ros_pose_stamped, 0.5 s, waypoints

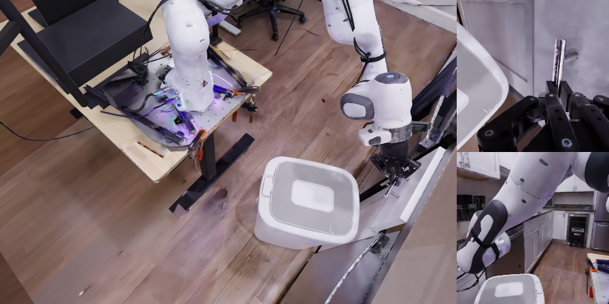R 732 155 -118, 60 -18 -78, 79 0 61, 12. Camera 516 -398 626, -30 34 -89, 75 66 0
pose: {position: {x: 0.7316, y: 0.1545, z: -0.1183}, orientation: {x: 0.688, y: 0.646, z: 0.165, w: 0.288}}
gripper: {position: 0.0124}

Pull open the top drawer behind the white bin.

pose: {position: {x: 0.6341, y: 0.1543, z: -0.1179}, orientation: {x: 0.688, y: 0.645, z: 0.168, w: 0.288}}
gripper: {position: 0.0000}
